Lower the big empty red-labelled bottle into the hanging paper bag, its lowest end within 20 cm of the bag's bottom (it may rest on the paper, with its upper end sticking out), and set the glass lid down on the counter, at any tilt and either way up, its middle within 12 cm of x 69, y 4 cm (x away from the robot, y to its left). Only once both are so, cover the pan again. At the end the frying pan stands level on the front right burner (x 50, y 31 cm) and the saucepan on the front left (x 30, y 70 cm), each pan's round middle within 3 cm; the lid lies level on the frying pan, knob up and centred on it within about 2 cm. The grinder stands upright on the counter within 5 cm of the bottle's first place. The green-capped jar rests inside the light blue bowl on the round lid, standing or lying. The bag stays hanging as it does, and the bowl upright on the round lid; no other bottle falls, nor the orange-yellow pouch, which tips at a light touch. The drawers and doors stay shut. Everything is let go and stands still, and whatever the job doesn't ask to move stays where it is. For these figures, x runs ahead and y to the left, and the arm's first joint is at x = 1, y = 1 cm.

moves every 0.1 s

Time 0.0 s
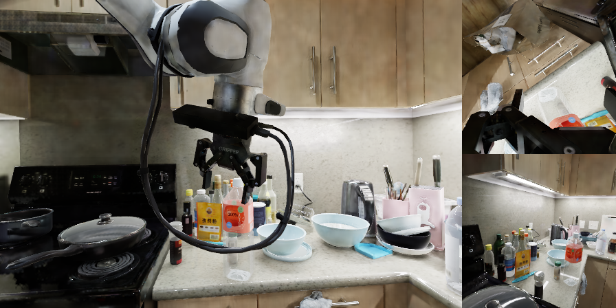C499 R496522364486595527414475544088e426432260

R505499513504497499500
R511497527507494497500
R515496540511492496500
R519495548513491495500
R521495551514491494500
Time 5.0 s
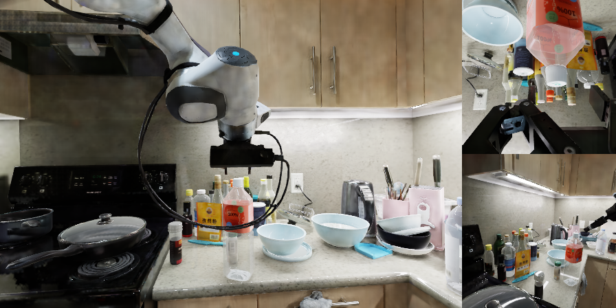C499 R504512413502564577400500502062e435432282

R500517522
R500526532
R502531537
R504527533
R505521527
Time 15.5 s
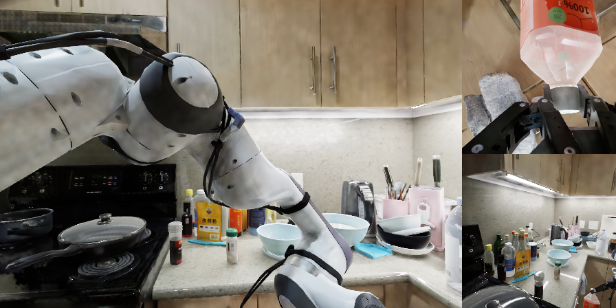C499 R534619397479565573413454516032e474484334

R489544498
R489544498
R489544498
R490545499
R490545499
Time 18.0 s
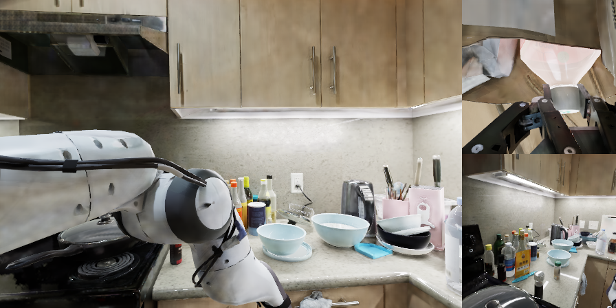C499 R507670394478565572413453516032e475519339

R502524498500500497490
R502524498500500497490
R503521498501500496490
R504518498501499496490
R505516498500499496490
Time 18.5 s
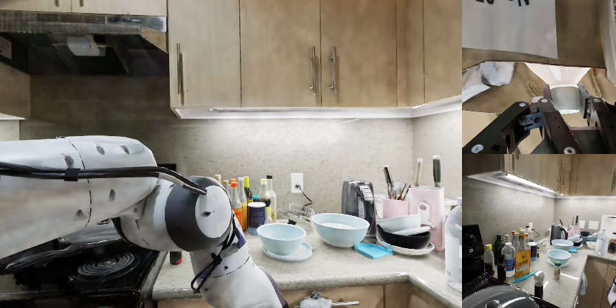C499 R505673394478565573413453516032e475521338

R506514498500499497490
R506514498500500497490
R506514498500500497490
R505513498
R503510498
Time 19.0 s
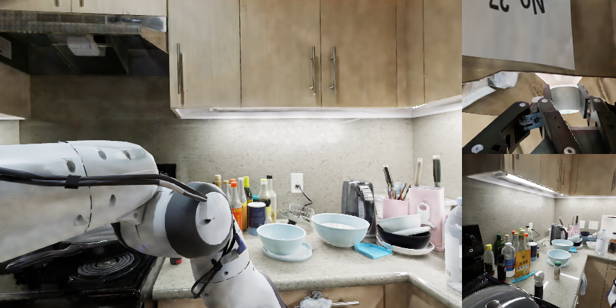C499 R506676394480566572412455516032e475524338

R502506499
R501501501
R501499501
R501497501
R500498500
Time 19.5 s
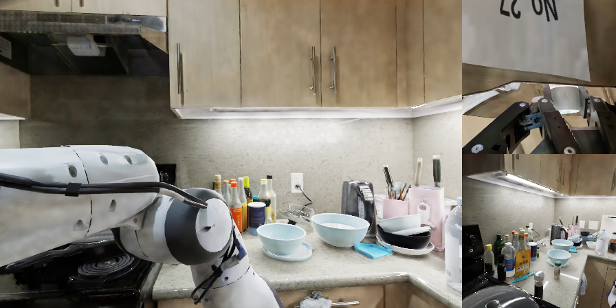C499 R507677394480566573412456516032e475526338

R499498499
R499498499
R499498499
R499498499
R499498499
R499498499
R499498499
R499498499
R499498499
R499498499
R499498499
R499498499
R499498499
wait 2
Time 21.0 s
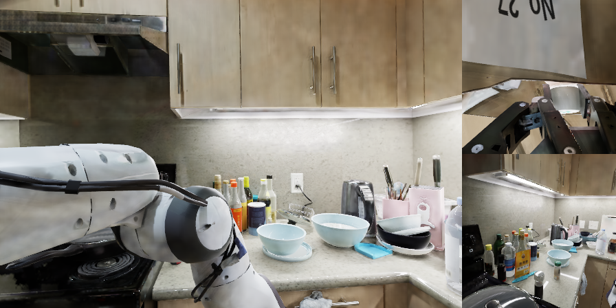C499 R507676394480566573412456516032e475525338

hold
hold
hold
hold
R499501501500499500523
R500501500500499500523
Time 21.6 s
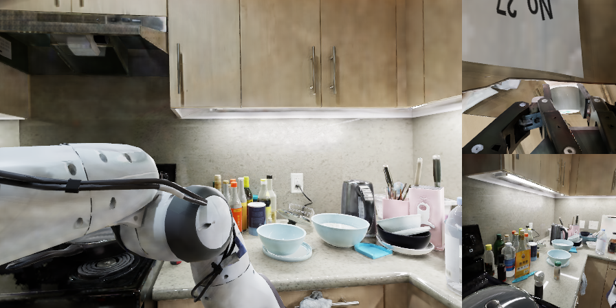C499 R507676394480566573412456516035e475525338

R500501500500499500523
R500501500500500500516
R500501500500500500507
hold
hold
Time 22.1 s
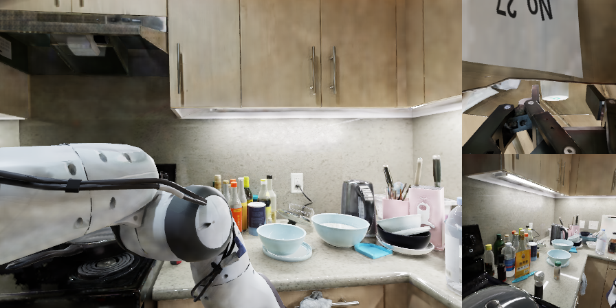C499 R507676394480566572412456516055e475524338

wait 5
R507482497
R515463494500499499500
R518440494500497497500
R517422494500495496500
R508411498501493494500
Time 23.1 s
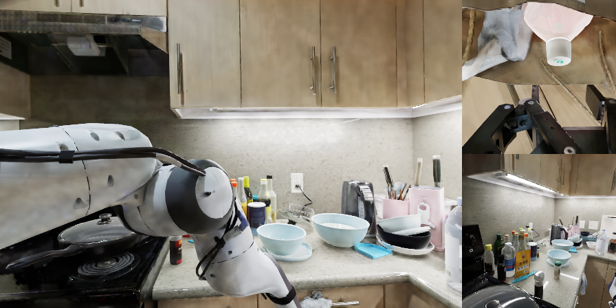C499 R515663393482567572409460515055e475513338

R498408501501491492500
R486409506501488489500
R478412509501486487500
R475416510501486487500
R475419510501487487500
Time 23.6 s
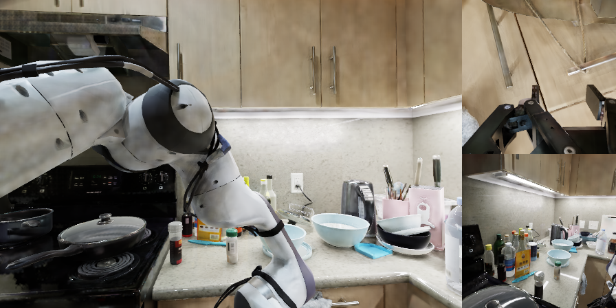C499 R513632400483568571404473502055e468487339

R480429508501489490500
R484437505501491492500
R488445503501492494506
R491449503501493495506
R493451504501494496508
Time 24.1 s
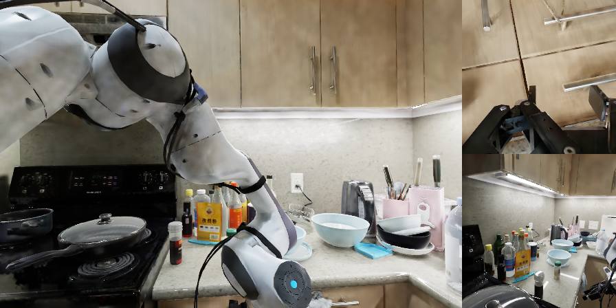C499 R509610406482568572402481493061e460469335

R494451506500495497500
R495450507499496498505
R495450509499497499500
R495451512498497499500
R494453514498496499500
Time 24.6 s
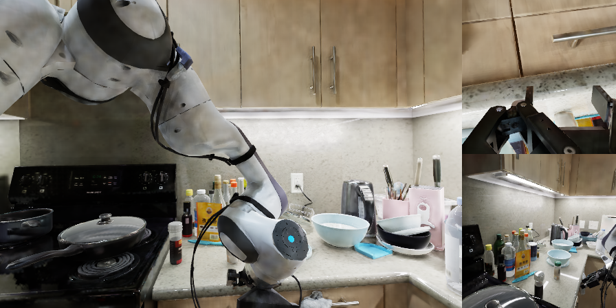C499 R508593411480567571402483488066e455459330

R494455517498495498500
R494457519498494497500
R495459523498493495500
R496460526498493494500
R497462530498492493500
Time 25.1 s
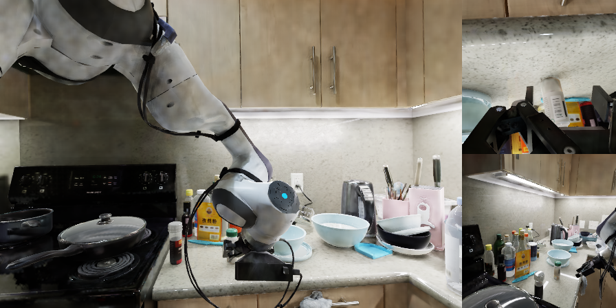C499 R505579419477568569403486482066e450453326

R498464532498492493500
R499466534499491492500
R500468535499491491500
R500469536500491491500
R500470537500491491500
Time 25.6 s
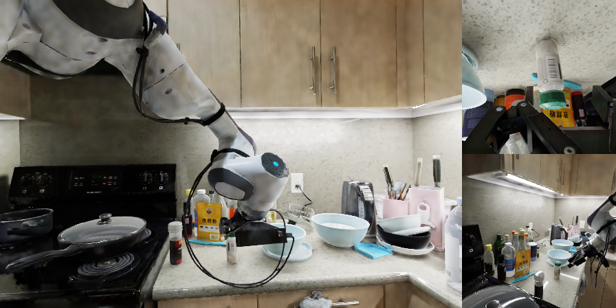C499 R502565432475570567405495469066e446451325

R502480527500493493500
R505489516499496495500
R507498507498498497500
R508502503498499497500
R508502503
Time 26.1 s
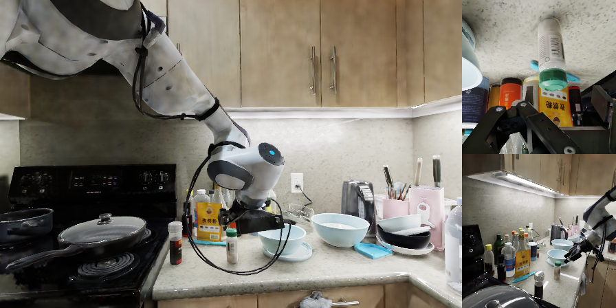C499 R501560437475571566406499465066e445451326

R507502503
R506502504
R505502503
R504503503
R502502501
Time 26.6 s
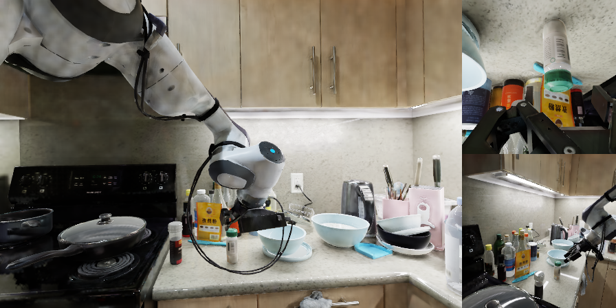C499 R502561438476572565406500465066e446452327

hold
hold
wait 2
R496509508
R491518517
R488527525
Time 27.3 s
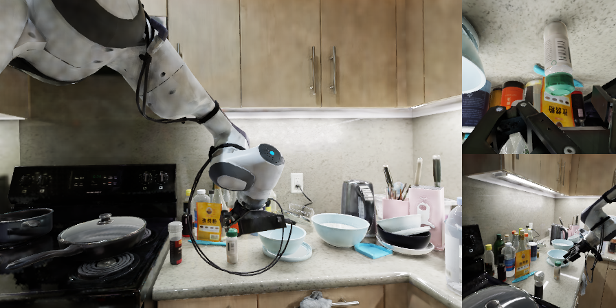C499 R502563439476573564407500464066e446454328

R486533531
R489528528
R493522524
R496514519502502501500
R498509517503502501500
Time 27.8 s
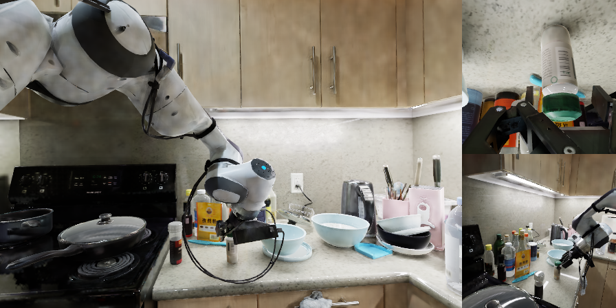C499 R498573446475574563407500463066e446461335

R499504513503502501460
R499501510503502501460
R499499507503502501460
R499499506502502501460
R498499505502502501460
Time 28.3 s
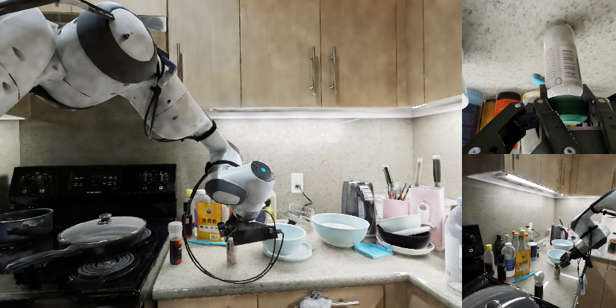C499 R498574448476574563407500464039e447462336

R498499505502502501461
R498499504502501501461
R499499503502500500461
hold
hold
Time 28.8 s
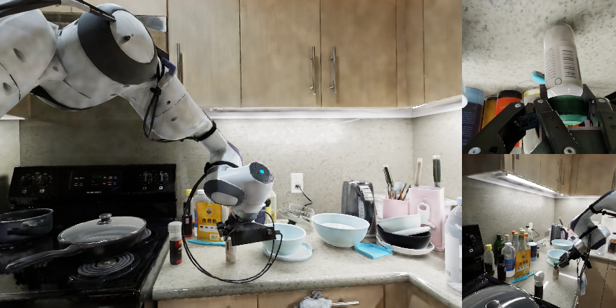C499 R498574449476572565406499466039e447462336

hold
hold
R506480501
R512461503
R519450506
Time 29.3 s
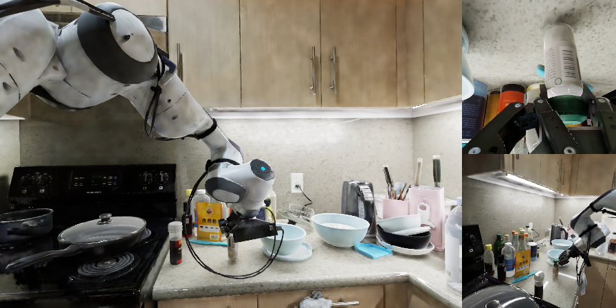C499 R500569451477572566406502465039e447462336

R523445505498500502490
R524449504498500503490
R525456503497500504490
R527464503497500504490
R528468505496499504490
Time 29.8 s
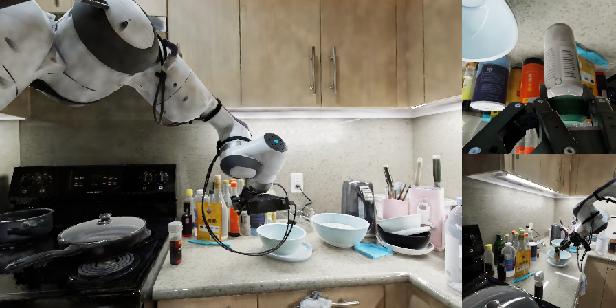C499 R511551455479570568406503467039e449461334

R532473507496500503490
R535478510496500503490
R538487512495501502490
R541494513495502502490
R543504514495504502490
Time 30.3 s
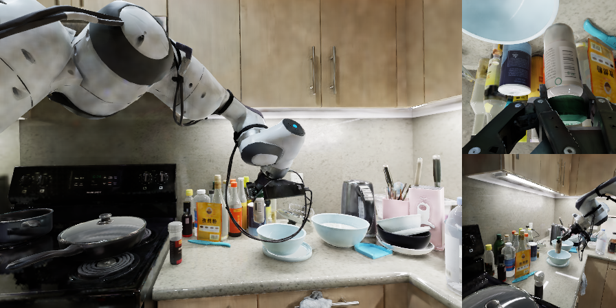C499 R526542459480569569405502470039e456466335

R543512515495505502490
R542521515495505502490
R540526514495505501490
R536532513495505501490
R533536512495504501490
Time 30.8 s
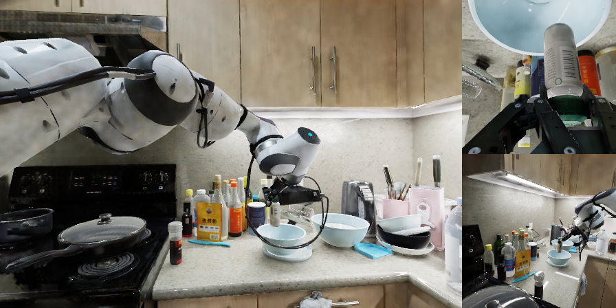C499 R541549464485570570402502478039e464481339

R522540509496503501490
R512540506496501501490
R504533504497500501490
R501525504
R501519504
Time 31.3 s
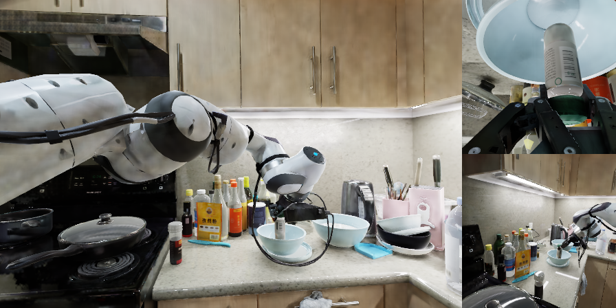C499 R545563465485571569402500479039e469493341

R502515503
R502513502
R502511501
R502509501
R502508501
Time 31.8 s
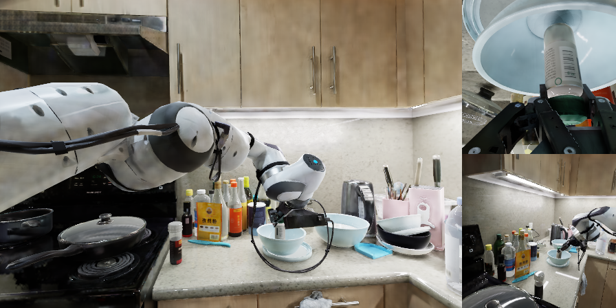C499 R545568465486571568402500479039e469497341

R502508501
R501509501
R501506501
R501504501
hold
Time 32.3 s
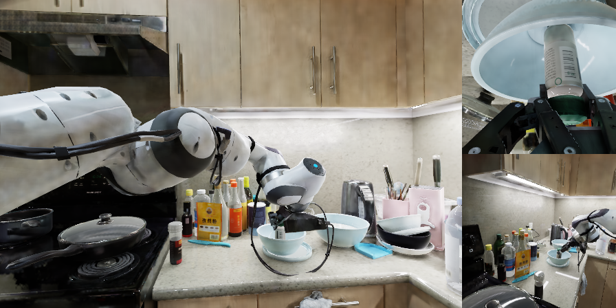C499 R545571465486572568402500480039e470498342

hold
hold
hold
hold
hold
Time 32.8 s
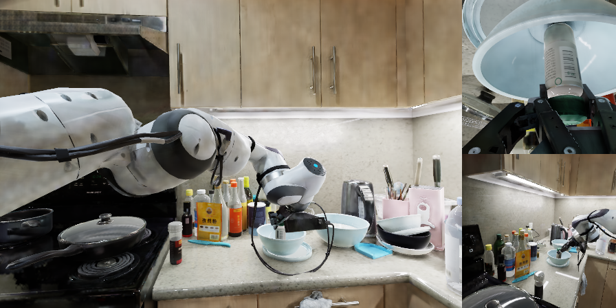C499 R545570466486571569402500480039e470499342

hold
hold
hold
hold
hold
R499500499499500500524
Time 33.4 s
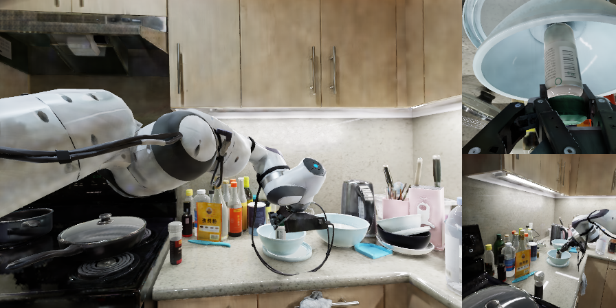C499 R546571466486571568402500479039e470499342

R499500499499500500524
R499499499499500501524
R499499500499501501518
R499500499499501501509
hold
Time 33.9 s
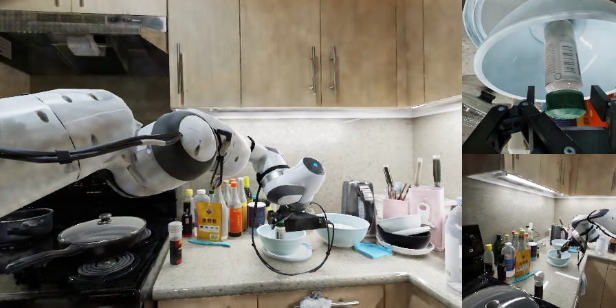C499 R546570466486572568402500480064e470499342

hold
hold
hold
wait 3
R494484492
R490467484499502500500
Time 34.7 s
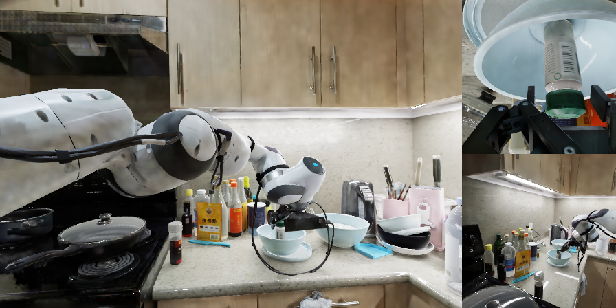C499 R546570466486572568402500480064e470499342

R476462484497504500500
R464463484496506499500
R454470485495509499500
R462483485496508499500
R461493485495508499500
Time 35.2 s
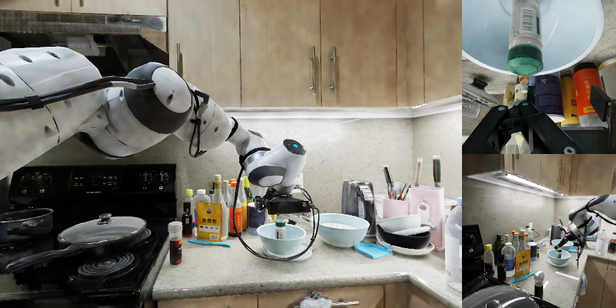C499 R534558466489573567401499485064e460481342

R461499485495509499500
R459501488495510499500
R467500489496508499500
R465500490496508498500
R465500490496508498500
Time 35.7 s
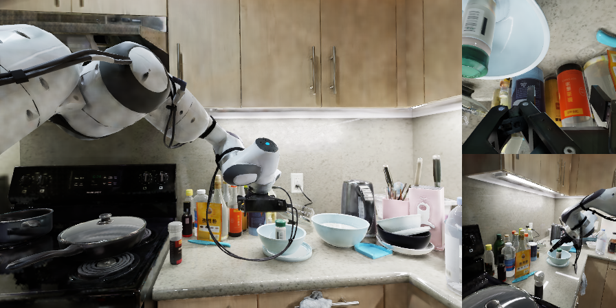C499 R519559467494576564400498493064e449473342

R461500491496509498500
R470499491497508498500
R468498490497507498500
R466497488497506498500
R462497488497505499500
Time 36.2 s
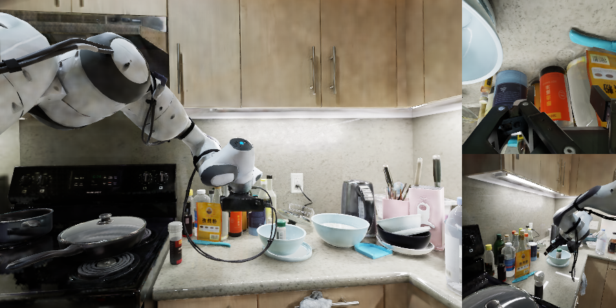C499 R504560469498579562400498500064e440468342

R471496488497504499500
R469495486498504498500
R468494485498503498500
R462493484498503498500
R470493485498502498500
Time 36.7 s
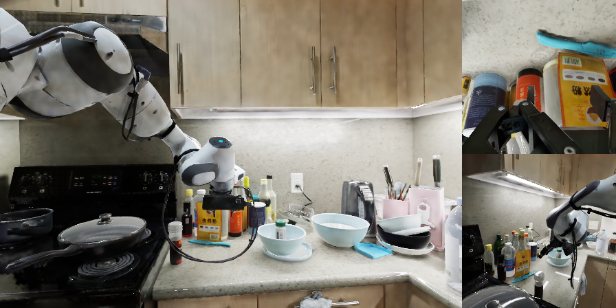C499 R489560469499580560400498501064e433464341

R469492484498501498500
R467491482
R463490481499500498500
R472491482
R470490481499499498507
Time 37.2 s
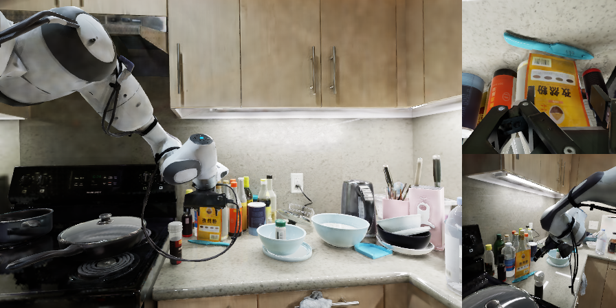C499 R476558468498581558400498499064e427460338

R468490479499498498507
R463489478499497497505
R472490481
R470489480500498498500
R468488479500497498500
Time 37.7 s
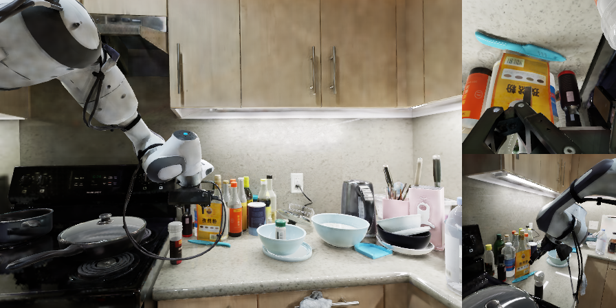C499 R461555465495582557400499493070e422454333

R472489479500497498500
R469488479501496498506
R466487478501496498506
R463487477501495498508
R461486476501494498500
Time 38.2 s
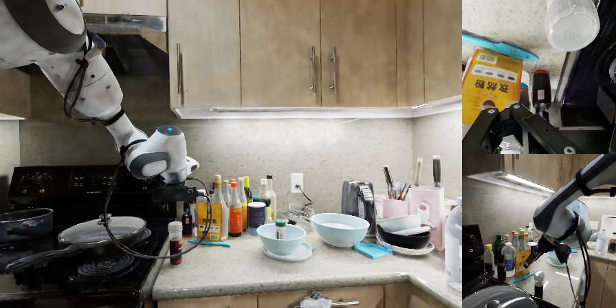C499 R449553462492582556401500487077e420450329

R461486476500494498506
R462486476500494498500
R462486476501494498506
R462486475501493498500
R462487475501493498500
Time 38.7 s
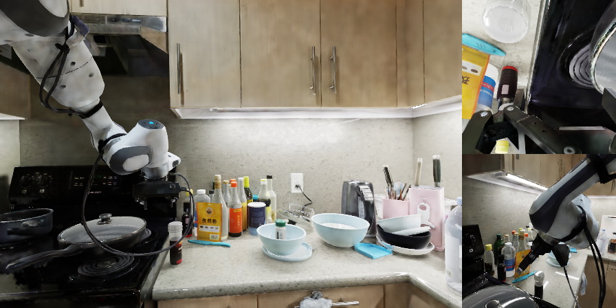C499 R430548457486583555403501475085e417445322

R463487475500493499500
R463486475500493499500
R463486475500493499500
R463487474500492499500
R463487473500491500500
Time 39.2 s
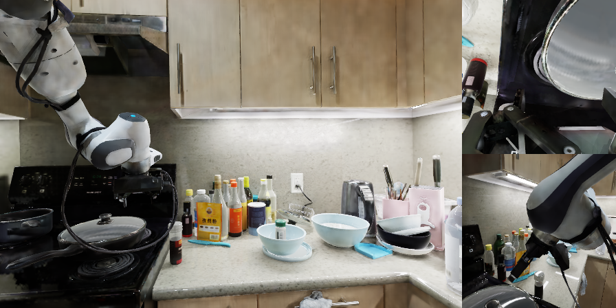C499 R414544451481583552407502464085e415441315

R463487472499490500500
R464488471499489500500
R476491476499492500500
R478493477498493501500
R480495479498493500500
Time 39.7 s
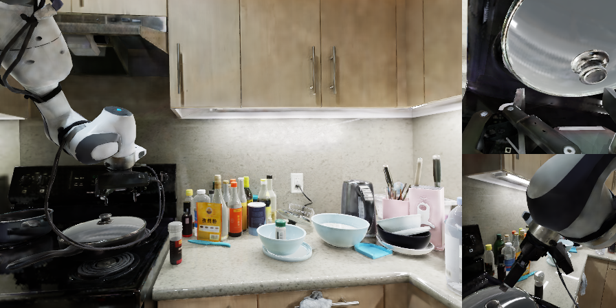C499 R402541446476584549411502454085e415439311

R480495480498493500500
R484496483499494500500
R487499486499496501500
R490501488499496501500
R491503490499497500500
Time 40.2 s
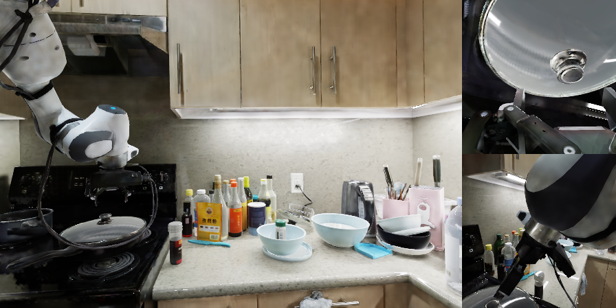C499 R394541443473585546414500448085e415438309

R492503492500497500500
R492504493500496500500
R493504494500496500500
R493505495500496500500
R495505496
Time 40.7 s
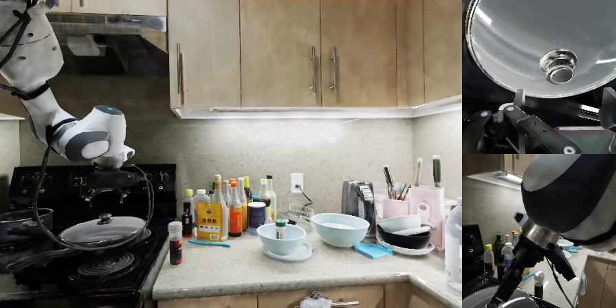C499 R391541442471585544416500446085e415438309

R497504497
R500504497
R501504498
R501503498
R501503498
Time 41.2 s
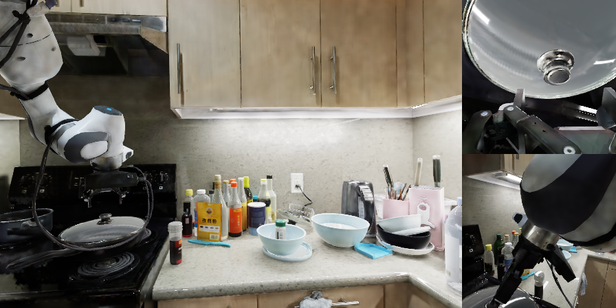C499 R390542442471585544417500445085e414438309

R501503498
R501502499
hold
hold
hold
